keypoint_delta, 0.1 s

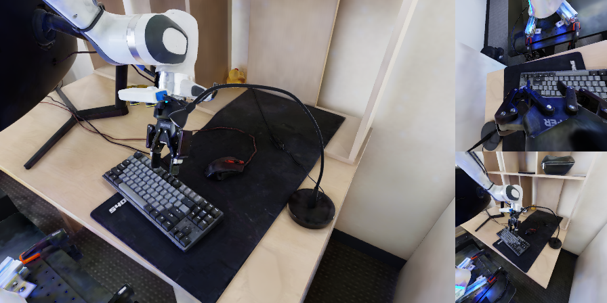R -150 481 503, -13 81 -57, -72 31 62, 72. Camera 609, 0 65 76, 100 0 0

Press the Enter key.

R491485499502495488483503512
